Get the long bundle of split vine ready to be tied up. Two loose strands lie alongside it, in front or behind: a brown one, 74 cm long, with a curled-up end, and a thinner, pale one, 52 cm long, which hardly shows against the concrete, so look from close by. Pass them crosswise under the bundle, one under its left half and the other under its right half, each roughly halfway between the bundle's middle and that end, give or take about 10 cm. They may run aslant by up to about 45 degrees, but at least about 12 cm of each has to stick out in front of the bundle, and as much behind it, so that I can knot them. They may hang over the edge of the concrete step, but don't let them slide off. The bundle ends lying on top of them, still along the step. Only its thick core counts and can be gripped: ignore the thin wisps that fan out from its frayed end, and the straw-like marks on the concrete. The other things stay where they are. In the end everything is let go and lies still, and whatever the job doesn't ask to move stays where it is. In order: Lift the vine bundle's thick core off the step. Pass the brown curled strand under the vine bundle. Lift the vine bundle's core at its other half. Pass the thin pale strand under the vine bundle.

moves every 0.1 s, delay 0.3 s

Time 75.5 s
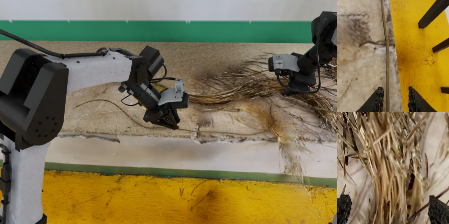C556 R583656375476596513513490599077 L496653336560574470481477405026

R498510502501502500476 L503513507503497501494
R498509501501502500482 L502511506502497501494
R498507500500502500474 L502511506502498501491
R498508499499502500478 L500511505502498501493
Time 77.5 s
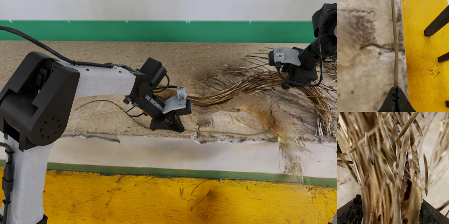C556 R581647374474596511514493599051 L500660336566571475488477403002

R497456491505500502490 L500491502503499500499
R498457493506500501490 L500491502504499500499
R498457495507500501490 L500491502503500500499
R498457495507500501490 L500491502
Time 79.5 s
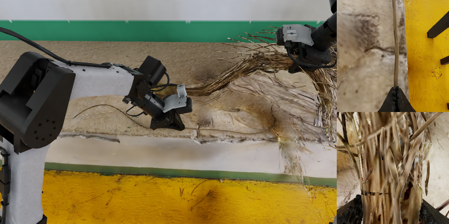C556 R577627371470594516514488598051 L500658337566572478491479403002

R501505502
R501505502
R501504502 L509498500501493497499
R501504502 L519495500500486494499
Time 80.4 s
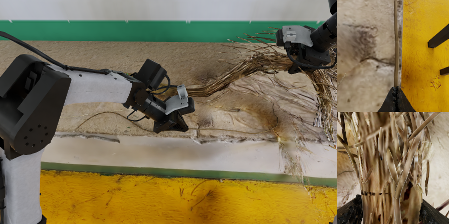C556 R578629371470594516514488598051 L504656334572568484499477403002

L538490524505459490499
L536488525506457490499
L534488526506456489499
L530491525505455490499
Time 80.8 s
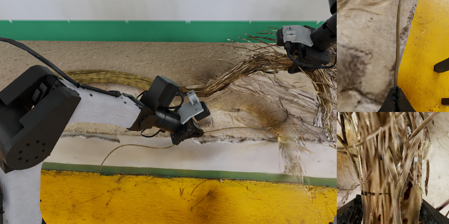C556 R578629372470594516514488598051 L516657332577564503523476406002

L527497525503455491499
L524502526502454493499
L524505528502454493499
L521506528502454494499
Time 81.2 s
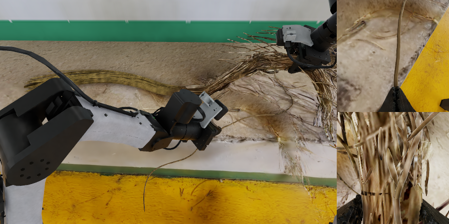C556 R578628372470594516514488598051 L528652332576559529550477416002

L517510525501454495499
L512515522500453497499
L508520520499453499499
L504524518498454499499
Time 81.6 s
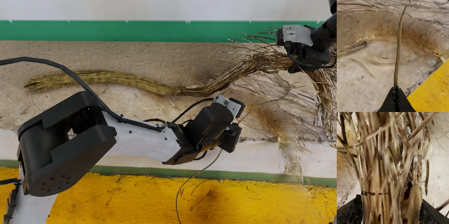C556 R578628372470594516514488598051 L540649334566554553572474436002

L499527516497455500499
L494531515496456500499
L492533514496458501499
L488538513495464501499
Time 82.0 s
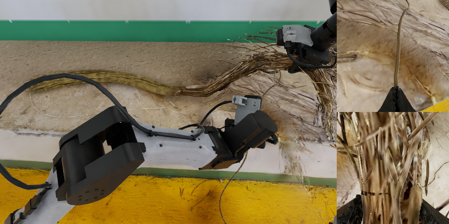C556 R578628372470594516514488598051 L551647337548552570588467465002

L484542512494471502499
L479545511493479504499
L480543511494485504499
L480538509497489504499
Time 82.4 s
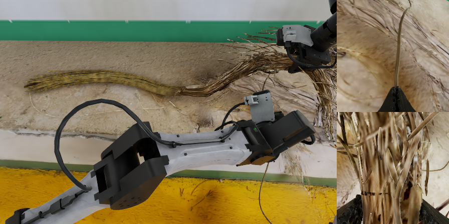C556 R578628372470594516514488598051 L559647341530555578590457496002

L483533508499491504499
L485530509501492504499
L486529509502493504499
L487528509502493504499
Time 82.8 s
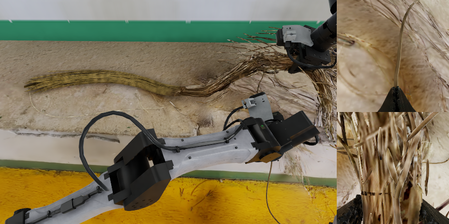C556 R578628371470594516514488598051 L558651341524561576590456507002

L487527509502493504499
L488525509502494504499
L490516508503495503499
L494502506504496501499
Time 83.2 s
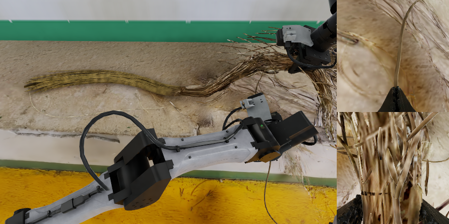C556 R578628371470594516514488598051 L557653341522562575590457509002

L497497504503498501499
L499498502
hold
hold
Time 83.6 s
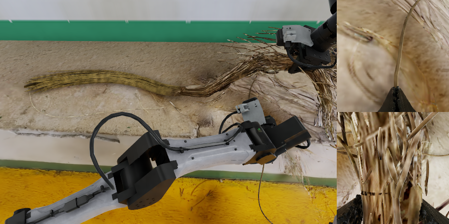C556 R578628371470594516514488598051 L554659343517562577591459512002

hold
hold
hold
hold
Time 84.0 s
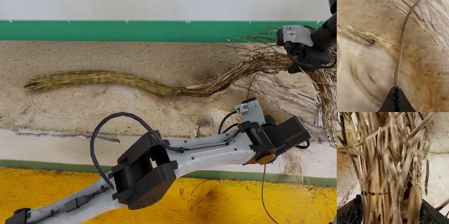C556 R578628371470594516514488598051 L554658343516561578591460512002

hold
hold
hold
hold
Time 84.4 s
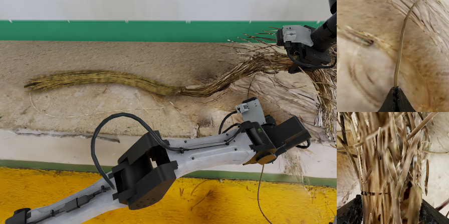C556 R578628371470594516514488598051 L554658343517561578591459512002

hold
hold
hold
hold
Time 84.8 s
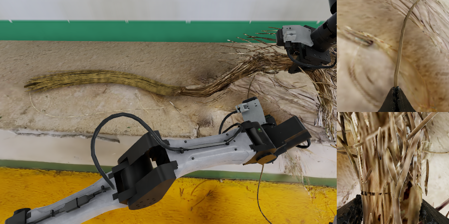C556 R578629371470594516514488598051 L554658343517561578590459512002

hold
hold
hold
hold
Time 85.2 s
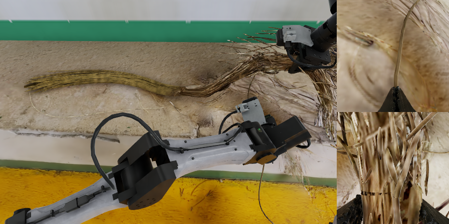C556 R578629371470594516514488598051 L554658343517561578591459512002

hold
hold
hold
hold
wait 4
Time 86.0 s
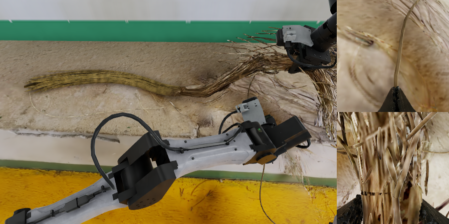C556 R578629371470594516514488598051 L554658343516561578591460512002

L499492497504496497499
L497483495508492494499
L495472494514487491499
L495461492518484488499
L498453492518484486499
L499449493517485485499
L500458499512490487499
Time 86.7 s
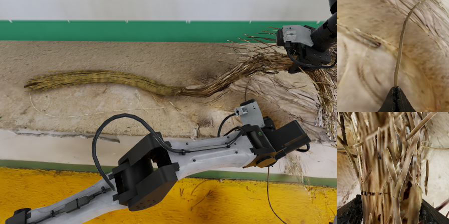C556 R578629371470594516514488598051 L552658343512556582590459515002

L499469503506494491499
L499487505499500496499
L501497506494504498499
L503506506489508500499
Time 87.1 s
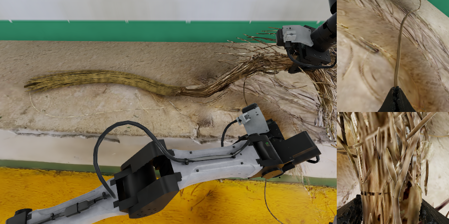C556 R578629371470594516514488598051 L552652340507546589586452518002

L504511508486510502499
L504509509487510502499
L504508506488510502499
L505503501492508501499
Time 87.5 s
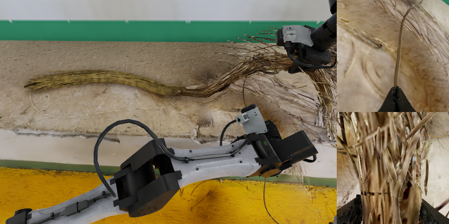C556 R578629371470594516514488598051 L552656341509551586588455517002

L504499499494505500499
L503499499495504500499
L503499499496503499499
L502498499497502499499
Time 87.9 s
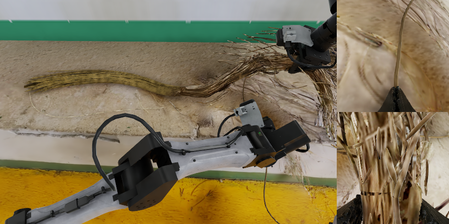C556 R578629371470594516514488598051 L552659343513558580590459515002

L501498499497501499499
L501499499497501499499
L501498500
hold
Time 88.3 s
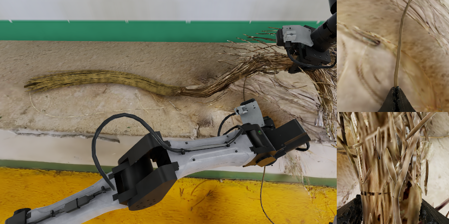C556 R578629371470594516514488598051 L553659343514560579591460514002

hold
hold
hold
hold
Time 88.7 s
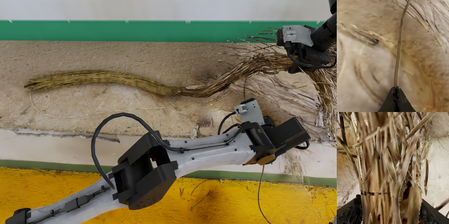C556 R578629371470594516514488598051 L553659343515561578590460514002

L500498500
R501512499500501499490
R503523498 L500499500
R506534498500502497490
R508531502504503496490 L500500500
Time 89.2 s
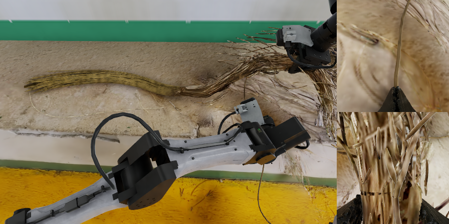C556 R578629371470594515514488598051 L553659343515562577590460514002

R511525508508504495490
R511523509509504494490
R510523510509504495490
R510524511508504495490 L500501499
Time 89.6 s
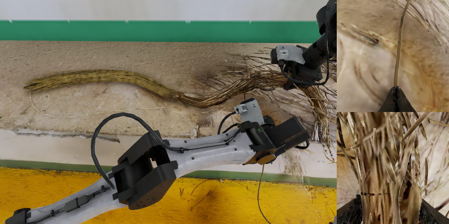C556 R579644367471595508515497599051 L553659343515562577590460514002

R508519512508504496490
R507517513508503497490 L500502500
R506514512507503497490 L499502499
R506513511506503497490 L499503499
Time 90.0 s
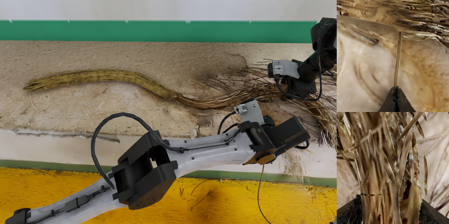C556 R581656366474596509516495599050 L553659343515562577590460514002

R506507511505502497514 L499503499
R505504509504502498508 L499503499
R505503508504502498526 L499502499500500500514
R504502505503502498518 L499502499500500500513
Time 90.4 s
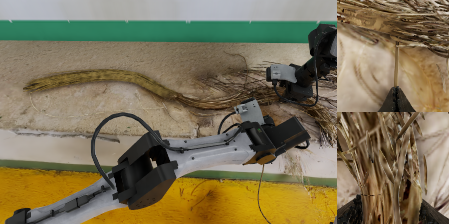C556 R581660367475596512517492598051 L553659343515562577590460514002

R505488503502502498511 L499501499500500500523
R505474499501502498500 L498502499500500501514
R504458497 L488491496499504504508
R504444495502502498500 L479481493498508506500
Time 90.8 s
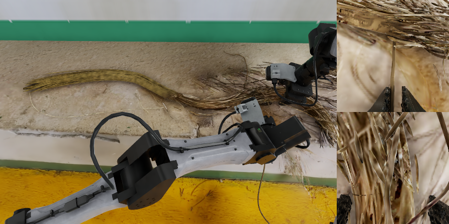C556 R581660369476596515517489598077 L554658343516561578590458514017

R496439493502502500500 L470468492498513508500
R488442491501503502500 L471454496499516505500
R466457492500504506500 L467447503502520502500
R445471493499504511500 L463442507504523499500
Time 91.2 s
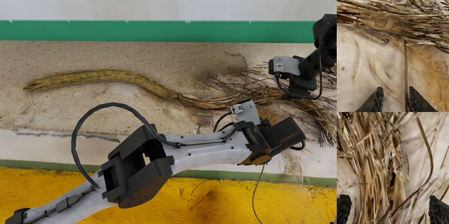C556 R581650369476596516517488598077 L547658340515565574593465512027

R422481496500504515500 L453451511506528498500
R410486497500504517500 L448459514507531498500
R409488500501506519500 L444467516507534499500
R411487507504508520500 L446468517508536498500
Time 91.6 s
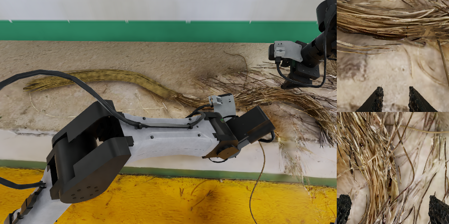C556 R573638369472594518520487597077 L528650337519572567597476498027

R413487512505509520500 L447468516509538498500
R413486514506509520500 L446468514510540498500
R414490519507508520500 L445469512511541499500
R415496521507508519500 L443471510511543500500
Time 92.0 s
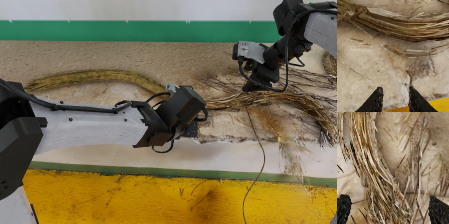C556 R544637366458589515522494597077 L500647340530576557595481474027

R418504526507508518500 L442476508511543501500
R420515529506508517500 L439483504510544503500
R421528531504508516500 L437493498508543504500
R421529533505508516500 L437498495507542503500
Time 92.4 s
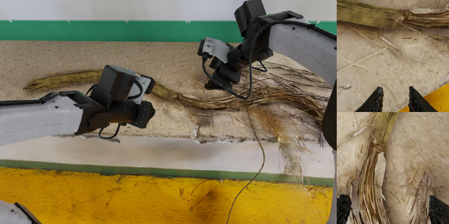C556 R517635368445581521527493596077 L473642345544576548584484449027

R422520536508508516500 L439497497508541501500
R423512537510508516500 L440499502509541500500
R433507535510508515500 L439505501508540499500
R443507532509508513500 L437507498507539499500
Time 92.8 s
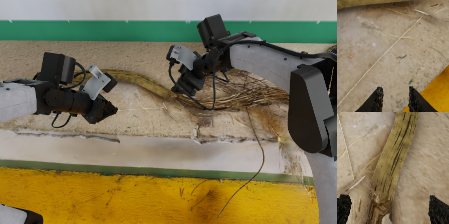C556 R493645373437574524531496595077 L446642348552578535567489426027

R465505525507507509500 L438506497507537498500
R482502521506506506500 L440505495507536498500
R493499517505505504500 L451504493505532497500
R496498516505505503500 L460503491503528497500
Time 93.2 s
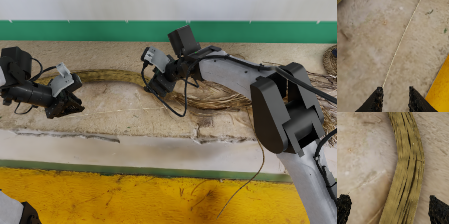C556 R473649378429565528534496594077 L421645352557579523544495410027

R496500515505504503500 L481501488501521496500
R497503514505504502500 L495500487499515497500
R497503512505503502500 L504500487497510497500
R498501509504502502500 L505500491497506497500
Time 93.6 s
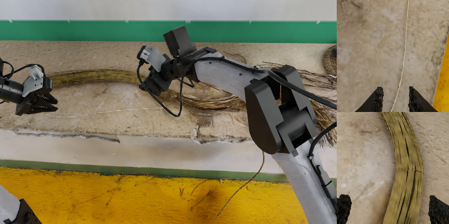C556 R471648380428563530536496593077 L401647354560579514520501402027

R498497506503501501500 L503501495497504498500
R498496503 L503501496497503498500
R499498501 L502501497498502498500
L502501497
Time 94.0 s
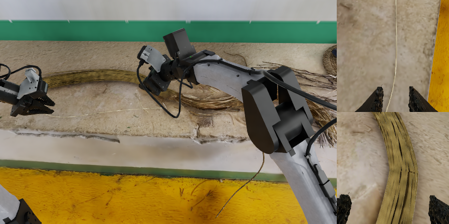C556 R470649382429561534539494592077 L401647352562578509512502401027

L501500498
hold
hold
hold
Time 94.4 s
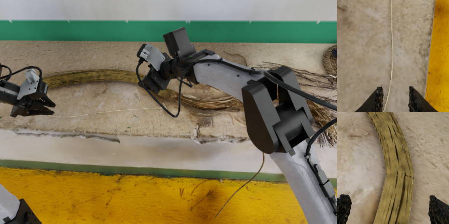C556 R470648383428560535539493592077 L401647351563577506510500401027

hold
hold
hold
hold
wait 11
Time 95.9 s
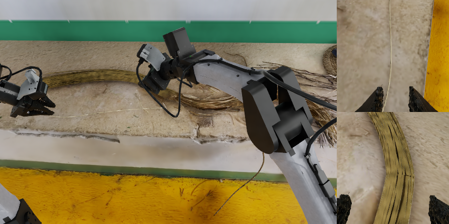C556 R470649383429561535539493592077 L401647351563577506510499400027

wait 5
R494506506500504500500
R488512511500507500500
R484520515499510499500
R485525515498511498500
R490524514498510498500
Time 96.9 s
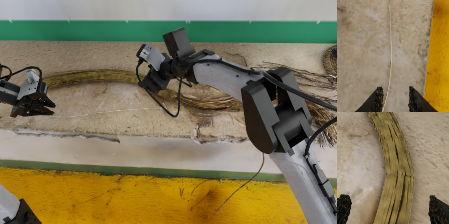C556 R469649384429560536540493591077 L401647351563577506510499400027

R497523512498509498500
R502518510498507499500
R503515508499506499500
R503510506499504500486
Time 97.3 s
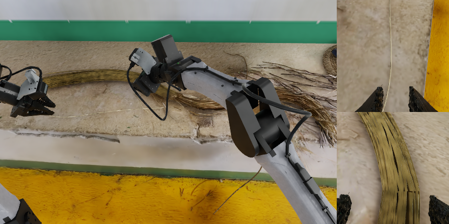C556 R463656387432561540545493589077 L401647351564577506510499400027

R503506505500504500486
R503506504500503500475
R503506504500503500482
R502506504500503500474
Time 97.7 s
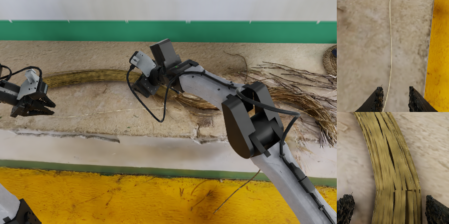C556 R462660389433562541548493588068 L401647351564577506510500400027

R502506503500502500483
R501507502499502500476
R501507502500501500478
R502507502500501500478
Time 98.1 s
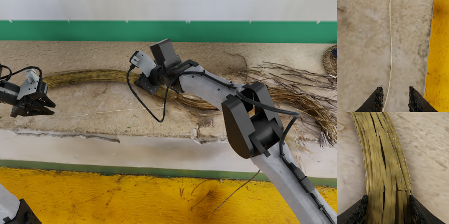C556 R463660389434562542549493587038 L401647351564577506510500400027

R502506501500501500479
R503495499501501503490 L506504501
R504483498503500505490 L511507502500500499500
R505469495505500508490 L518511503500499498500
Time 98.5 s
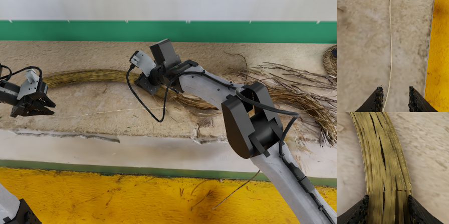C556 R463660389434562543549493587037 L401647351564577506510500400027

R506455493505499510490 L525514501499499497500
R506443491505498511490 L529516501499499496500
R505429491506498513490 L528514503500498496500
R504416495509498515490 L526513504500497496500
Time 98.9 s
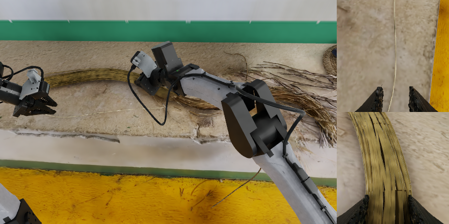C556 R463660389432557545550492586037 L403649352564577508511501401027

R503403499512498518490 L525513504500497497500
R501396504514499519490 L522511504501498497500
R501394507515499519490 L520509503501498497500
R500404508514499517490 L513505502
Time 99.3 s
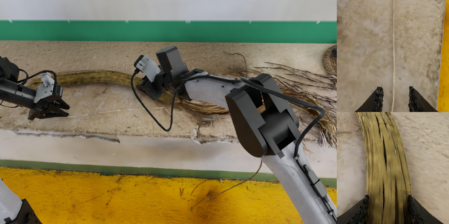C556 R465658383429556543550496587036 L411653353566574508512500401028

R499415507513499514490 L508503500
R498423506512498512490 L506502499
R498426505512498511490 L506502497
R497426505512498511490 L506502496
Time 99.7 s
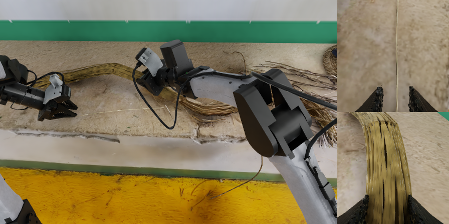C556 R466650383426550545550497586036 L415656354568573510514500401028

R498426505512498511490 L506502495
R498428505512498511490 L505501496
R497435505511499509490 L503499498
R497448504510499507490 L501498500
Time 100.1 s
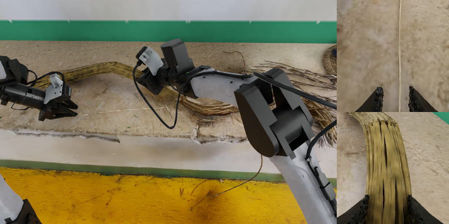C556 R466648383425549545550498586036 L415656354568572510515500401028

R497466502507499504490 L500498500
R498484500503499502490 L500498500
R499498500 L500498500
R499502500 L500497501
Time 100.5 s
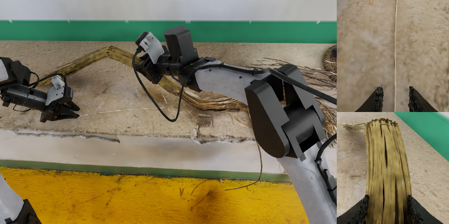C556 R465633385421538548550494586036 L416657354569572509514499401028

R499502500 L500497501
R500502500 L500497501
R500502500 L500497501
R500502500 L499497501
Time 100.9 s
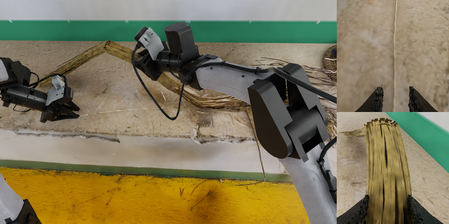C556 R465630385420536548549494587036 L417657353569572509514499401028

R500502500 L500497501
R500502500 L500498501
R500502500 L500498501
R500502500 L499498501
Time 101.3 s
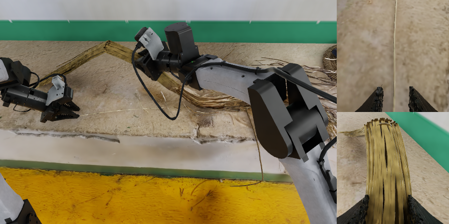C556 R465630385420536548549494587036 L417657353569572509514499401028

R500502500
hold
hold
hold
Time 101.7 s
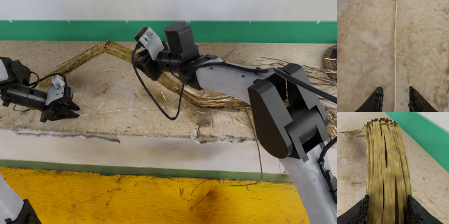C556 R465630385420536548549494587036 L417656354569572510514500401028

hold
hold
hold
L500504500
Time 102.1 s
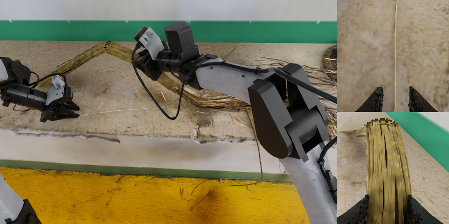C556 R465630385420537548549494587036 L417656354569572510514500401028

L501508501
L501513501
L502518501
L502521500
L503524497
L504524496497500500500
L504525494496500499500
